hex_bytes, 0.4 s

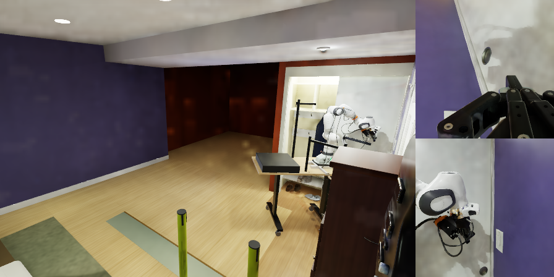R 2076 722 2552, 45 88 13, 18 -23 96, 0. Camera 1067, 0 26 96, 100 0 0

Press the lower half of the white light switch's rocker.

64E7359627CF5D2947FFE
